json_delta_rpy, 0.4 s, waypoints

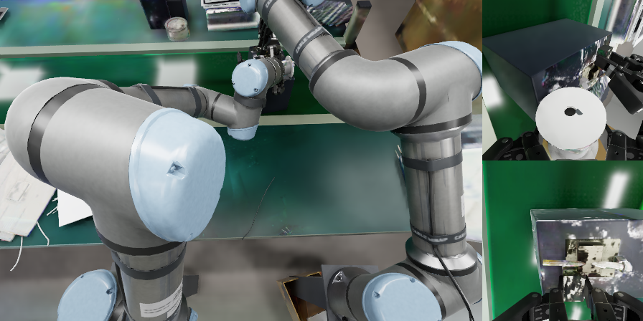R 793 -62 162, -7 23 -97, -97 -23 1, 27. L 668 -122 188, 73 -37 -57, 66 15 74, 69. Camera 56 -1 747, 44 2 -90, 1 -100 -1

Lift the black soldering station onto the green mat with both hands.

{"right": {"position": {"x": 2.0, "y": 0.0, "z": 12.0}, "rotation": {"roll": 0.4, "pitch": -0.4, "yaw": 0.5}, "grip": 0.00}, "left": {"position": {"x": 2.0, "y": 0.0, "z": 10.0}, "rotation": {"roll": -0.1, "pitch": -0.3, "yaw": 0.6}, "grip": 0.33}}
